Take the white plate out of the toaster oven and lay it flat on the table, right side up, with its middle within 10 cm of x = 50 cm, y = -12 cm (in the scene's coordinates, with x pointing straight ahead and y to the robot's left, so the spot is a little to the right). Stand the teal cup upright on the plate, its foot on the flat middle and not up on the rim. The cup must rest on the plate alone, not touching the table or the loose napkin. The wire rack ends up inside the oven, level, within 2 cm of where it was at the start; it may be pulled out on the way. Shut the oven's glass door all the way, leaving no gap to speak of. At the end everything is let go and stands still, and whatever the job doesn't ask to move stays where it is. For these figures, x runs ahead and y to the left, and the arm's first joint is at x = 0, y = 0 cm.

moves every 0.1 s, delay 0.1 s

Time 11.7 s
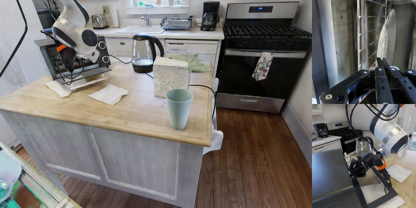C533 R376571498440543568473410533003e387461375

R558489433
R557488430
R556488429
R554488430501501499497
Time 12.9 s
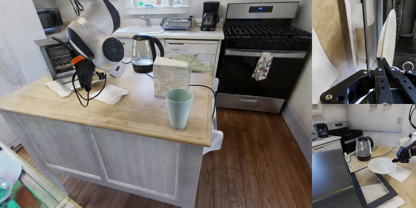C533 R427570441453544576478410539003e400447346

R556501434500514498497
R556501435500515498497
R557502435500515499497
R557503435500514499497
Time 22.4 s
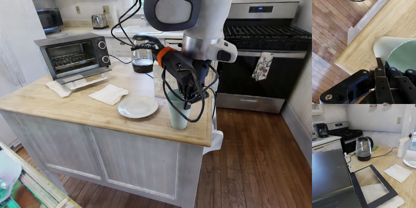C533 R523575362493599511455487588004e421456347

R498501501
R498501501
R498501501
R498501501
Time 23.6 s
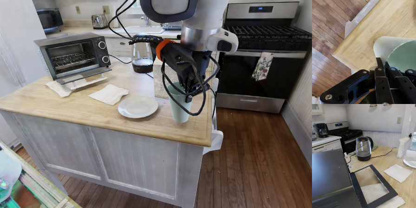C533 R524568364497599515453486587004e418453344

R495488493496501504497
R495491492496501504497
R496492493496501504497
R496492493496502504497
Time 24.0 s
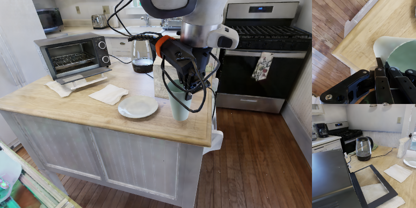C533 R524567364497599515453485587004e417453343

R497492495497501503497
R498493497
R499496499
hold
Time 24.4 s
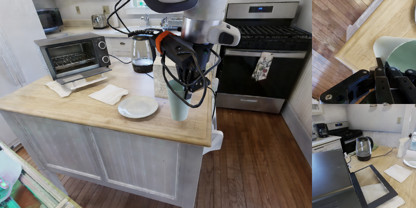C533 R523565362494599512454487588004e417453343

hold
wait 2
R495501504
R489501508
R476501517
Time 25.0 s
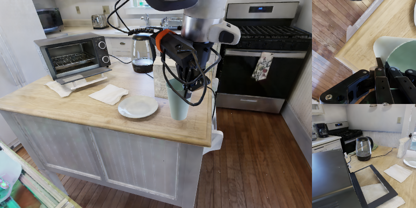C533 R522564363493599512454487588004e416452343

R465501524
R455500530
R451499533
R449499534502501497497
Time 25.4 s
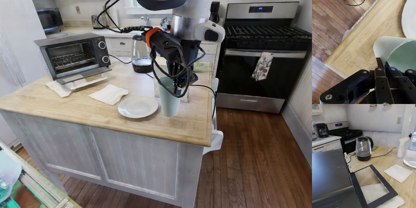C533 R516565368491599510454487588004e413451343

R447499534503501497497
R447500534503501497497
R447500534503500497497
R450501533503500497497
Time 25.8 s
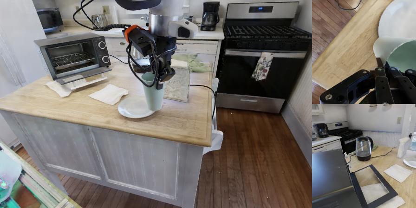C533 R499564380491599509455488588004e405446338

R453502531503500497497
R463508524503501496497
R473514517503501496497
R484519509503501497497
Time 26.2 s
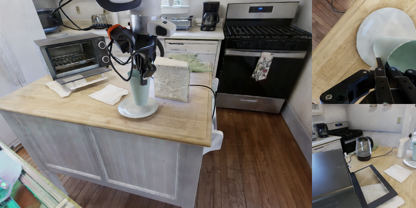C533 R487565389491599509455488588004e400444333

R492522503502500497497
R497520502503500497497
R500520503503501497497
R501516505503500498497
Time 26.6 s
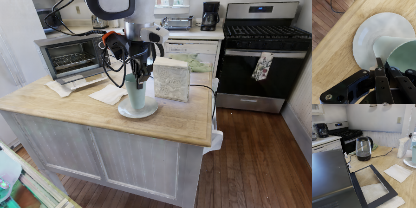C533 R483570389492599509455488588004e399443333

R502512506503500498497
R502509506503500498497
R503507506503499498497
R503506506503499498497
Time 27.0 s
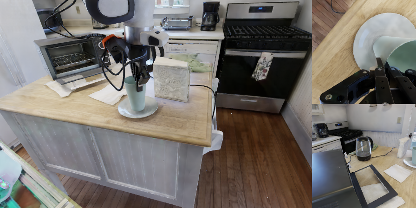C533 R483572388492599509455489589004e399444334

R503506506503499498497
R502506504503499498497
R501505502
R500503499
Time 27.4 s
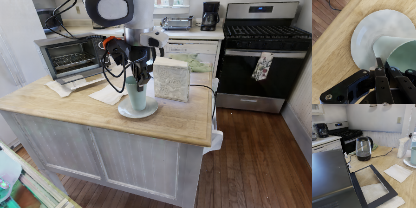C533 R484572390494599511455487588004e400444335

hold
hold
R500498500
R500498501
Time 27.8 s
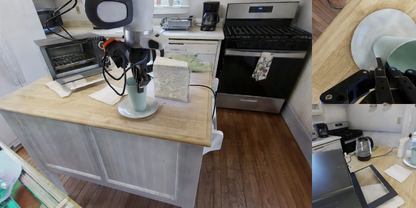C533 R484574390494599512454487588004e400444335

R499498501
R499498501
R500498501
R500498500
R500498500
R500499500
R500500500
R500501500500501501523
R500501500500501501523
R500501499499500501521
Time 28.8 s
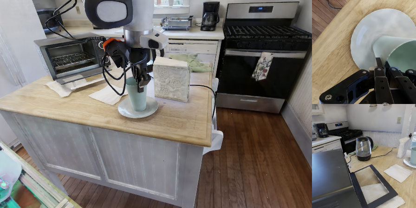C533 R484573390494599512455487588010e400444335

R500501499499500500511
hold
hold
hold
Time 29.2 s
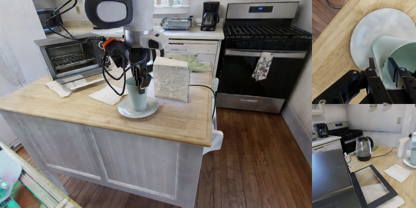C533 R484573390494599512455486588026e400444335

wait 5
R500493498
R501485497
R501469496
R501454495
R493446497502501503500
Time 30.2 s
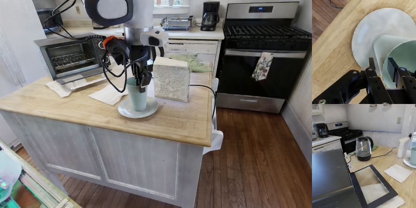C533 R484572390495599511454488588026e399444334

R485443499504500504500
R463460508508499506500
R444478518510498508500
R428495526512497509500
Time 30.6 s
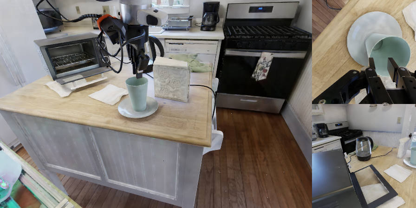C533 R482558391493599514453484587026e395442325

R417505532514496511500
R414510534516496511500
R417512535517496510500
R421515534517496509495
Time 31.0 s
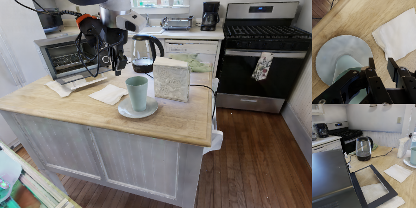C533 R459558400481595525452469582026e389441317

R423518533517496508495
R425523532517496508492
R426526531517496508500
R428529530516496508491
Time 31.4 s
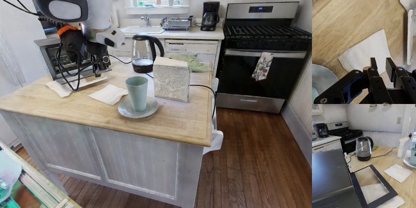C533 R436564411470588537452452574019e388441314

R431531529515496507495
R434533528514497507491
R437535528513497507495
R441536527512497506492
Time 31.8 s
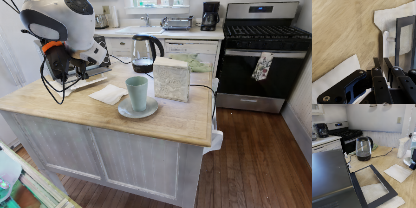C533 R415570419460578548454438564012e390441317

R445537527511497505500
R455533523509497504495
R462527521508497504500
R476519518506498502500
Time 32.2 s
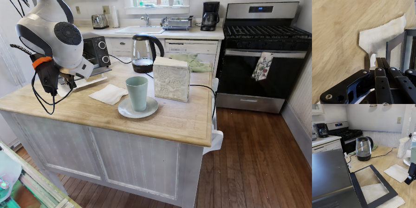C533 R396579426453569555457428554003e390441331

R486512517505499501500
R495506513504500501500
R499503510503500500500
R501501508
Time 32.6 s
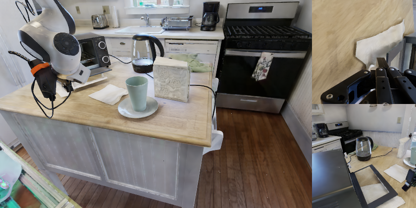C533 R389584429450566556458425550001e388443339

R501500507
R501500507
R500500506
R500501505
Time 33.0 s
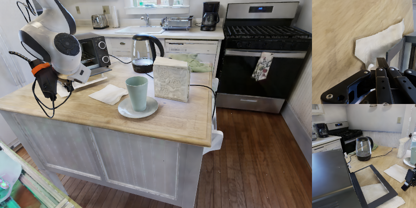C533 R389584430450565557457424550001e388443340

R500502503
R500501502
hold
hold
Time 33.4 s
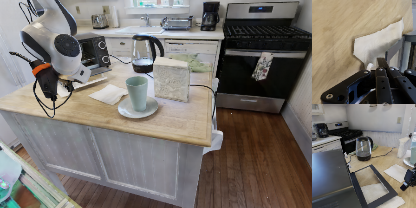C533 R389584431450565558458424549001e388443341

hold
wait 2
R497504504
R493509508
R488517514
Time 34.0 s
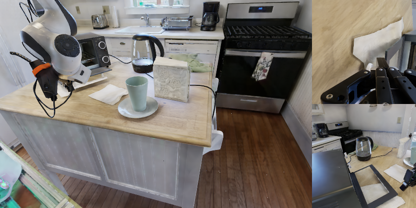C533 R389584431450565558458424549001e388443341

R484523518
R482526520
R481527521
R486514517
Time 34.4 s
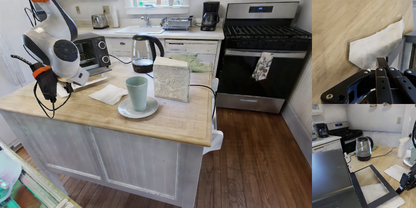C533 R385589436451564559459423549001e385445349

R489499515
R492486511
R494476510
R491462511
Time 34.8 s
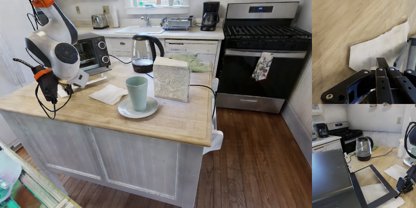C533 R383592439450565558457424549001e384447353

R489450513
R483438517
R479431521
R474431526
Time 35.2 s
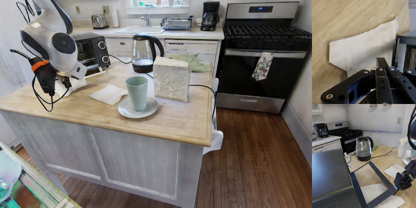C533 R380583443450565558458424549001e384445347

R471434529
R468443532
R467451535
R466461538
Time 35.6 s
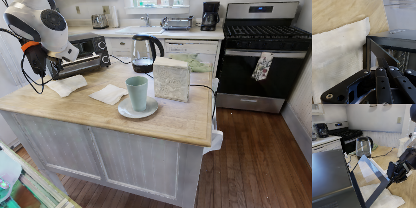C533 R373568450449564558458423548001e384442337

R466468542
R469478542
R473487541498502498499
R480495535498502498499
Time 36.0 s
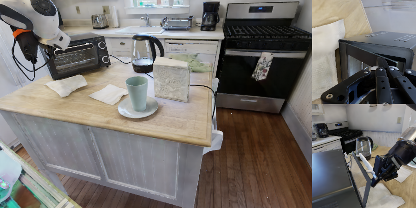C533 R362557461448562558459422547001e382442337

R485500531498502497499
R490502525498502497499
R493503521498503498499
R495502517498503498499
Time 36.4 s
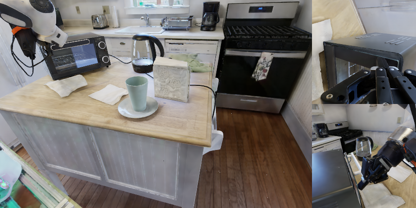C533 R355556470447562558458422547001e379444344

R496502515498503498499
R497501513498503498499
R497501512498504498499
R498500510499503498499
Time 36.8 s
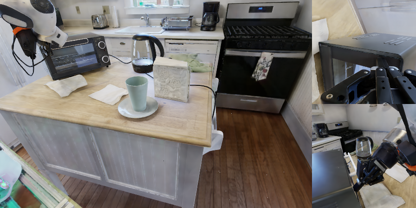C533 R353557473447563557458422547001e377445347

R497499510499503498499
R497498509499503498499
R497498509499503498499
R497498509499503499499
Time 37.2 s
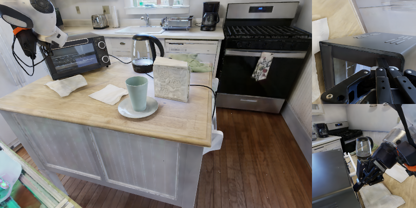C533 R354557473448563557458423547001e377445347

R497498509499503499499
R497498509
R497498508
R498498507
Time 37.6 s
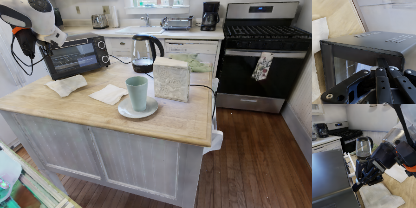C533 R353557474450564558458423549001e377445347

R499498505
R499499504
hold
hold
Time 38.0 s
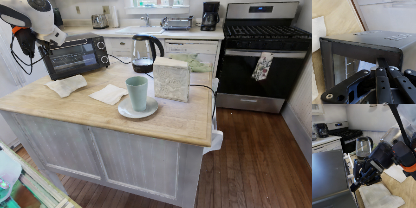C533 R353557475450564558458424549001e376445348

hold
R499499502
R498499504
R498499504
R498499504
R498499504
R498499504
R498499504
R498499504
R498499504
R498499504
R498499504
R498499504
R498499504
R498499504
R498499504
R500499501
R503499498
R506494492
R510489486
R516478473500499500540
R522466459500499500540
R527458448501499500540
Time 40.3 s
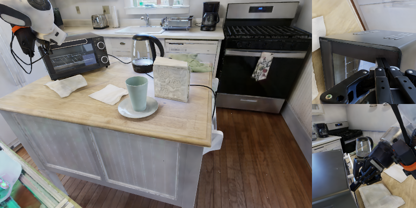C533 R353555475450565558459424550009e377445346

R530456438501499500540
R528463440500499500540
R524473445499499500540
R516487455499499500540
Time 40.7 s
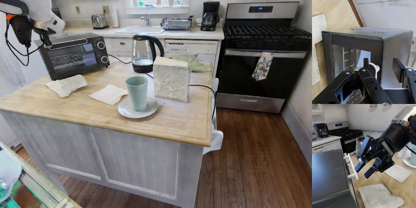C533 R360542467451564559458423549047e381441333

R510498463498498500536
R507505470498498500526
R506508474498498500517
R506508476498498500507
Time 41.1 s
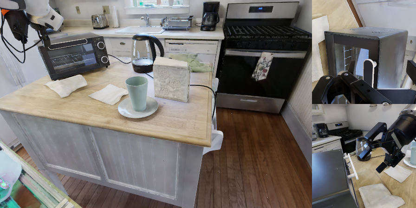C533 R362539463451564560459423548085e383441325

R506507477
R505505479
R503503483
R500501488
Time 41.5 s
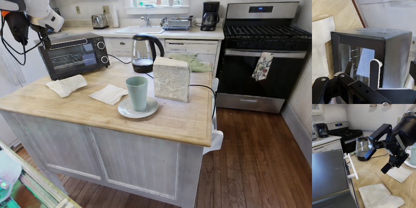C533 R363540460452565559458424549088e384440324

R498500494
R498500498
R499501502
R500501503
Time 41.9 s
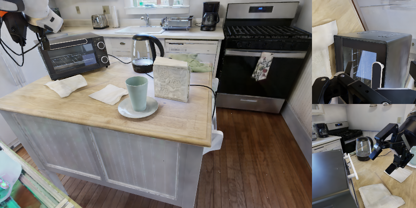C533 R363540456450564558458423549088e385440320

R500501503
R500501504
R500501504
R500501504
R500501504
R500501504
R500501504
R500501503
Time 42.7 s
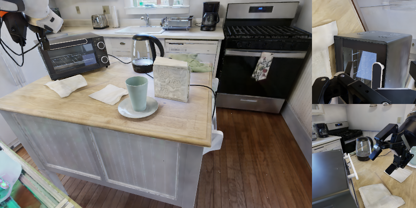C533 R363540456450564558458424549088e385440320

R500500502
hold
hold
hold
